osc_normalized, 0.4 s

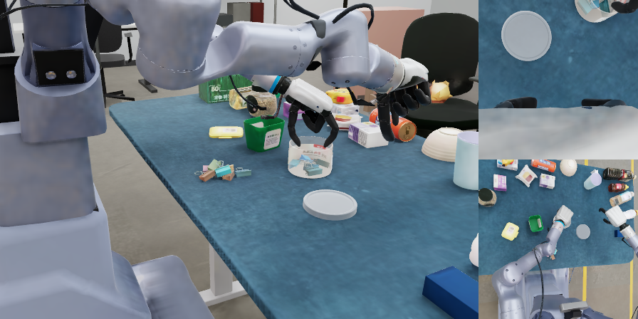R 524 -260 157, 4 24 -97, 71 67 19, 53, tips -21 90 124, -37 134 142, -32 79 89, -45 82 71, -59 81 57. L 490 -49 64, -13 -27 -96, 82 -57 5, 51, tips -3 90 125, 14 133 146, 18 81 91, 33 83 75, 50 82 65. Camera -15 -868 413, 35 86 -38, 93 -38 0

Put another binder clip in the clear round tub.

[-0.164, 0.176, -0.084, 0.139, 0.069, -0.053, -0.19, 0.000, 0.000, 0.000, 0.000, 0.000, 0.000, 0.000, 0.000, 0.000, 0.000, 0.000, 0.000, 0.000, 0.000, 0.000, -0.003, 0.051, 0.194, 0.002, -0.003, -0.003, -0.14, 0.000, 0.000, 0.000, 0.000, 0.000, 0.000, 0.000, 0.000, 0.000, 0.000, 0.000, 0.000, 0.000, 0.000, 0.000]
